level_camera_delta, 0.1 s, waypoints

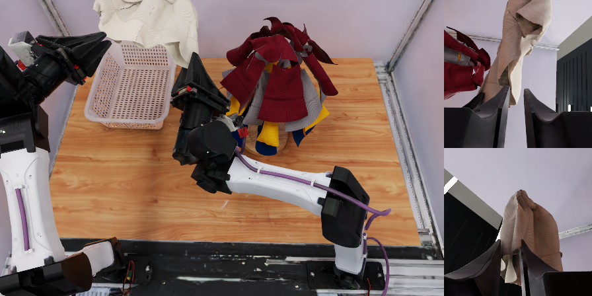R -68 503 484, 19 -16 97, -66 71 25, 19. L -243 451 495, 51 -1 86, -14 -99 7, 17. Camera 962, -2 87 50, 100 2 0

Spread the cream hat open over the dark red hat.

R499496500502499502481 L499502504499500499499
